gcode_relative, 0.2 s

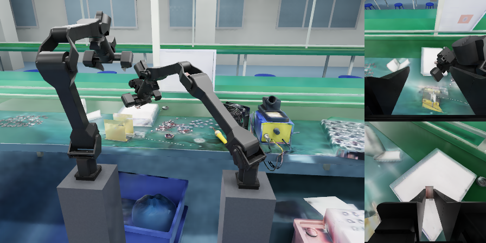R 465 202 79, 49 47 -73, 70 -71 1, 12. L 352 261 273, 74 3 -67, 3 -100 -1, 86. Camera -655 -105 462, 92 8 -38, 8 -100 0

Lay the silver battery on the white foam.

T1 G91 G1 X1.6 Y5.7 Z0.0 A0.3 B0.1 C-0.4 S0.0
